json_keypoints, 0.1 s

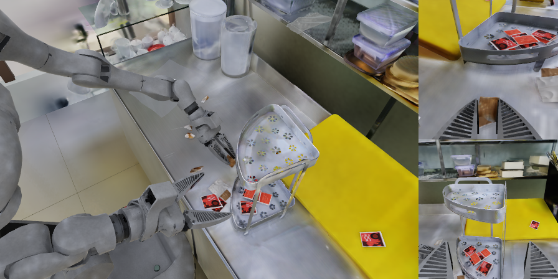R 330 -258 318, 92 0 -38, -2 -100 -3, 119. L 568 -23 18, 24 -73 -64, -95 -31 0, 30. Camera 126 -553 983, 34 53 -78, 84 -54 0
{"right": {"points": [219.7, -257.3, 363.7, 331.7, -188.7, 319.8, 329.2, -327.2, 315.5]}, "left": {"points": [539.2, 65.3, 94.2, 543.9, -30.3, 17.6, 591.2, -15.0, 17.6]}}

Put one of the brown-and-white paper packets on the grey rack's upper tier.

{"left": {"points": [538.5, 66.2, 101.2, 548.5, -27.6, 24.7, 585.2, -15.8, 24.7]}}
